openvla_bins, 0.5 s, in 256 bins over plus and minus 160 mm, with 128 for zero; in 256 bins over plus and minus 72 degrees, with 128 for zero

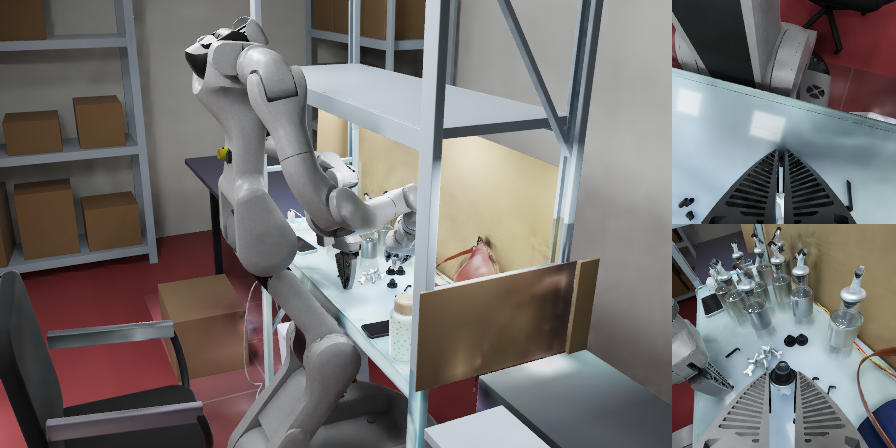R 177 104 1980, -11 42 90, 99 15 5, 33. L 36 188 2044, 7 96 26, -62 -17 77, 6. Camera 893, 0 -94 -34

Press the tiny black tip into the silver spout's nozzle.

123 129 129 132 137 146 0 134 110 121 137 140 117 0
